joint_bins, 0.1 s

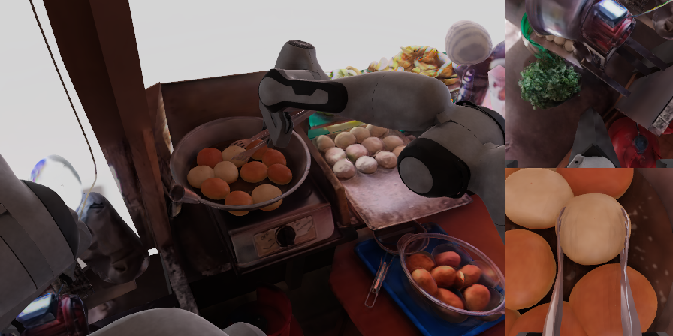R joints 26 48 -4 -65 19 118 -30, 703 43 217, 0 27 -96, 100 1 0, 49. L joints 32 -59 15 -153 13 95 35, 154 512 408, 0 -1 -100, 75 -66 0, 78. Camera -242 279 983, 72 -15 -67, -20 -98 0

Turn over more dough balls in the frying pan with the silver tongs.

129 128 127 131 126 125 130 146 128 128 128 128 128 128 128 255
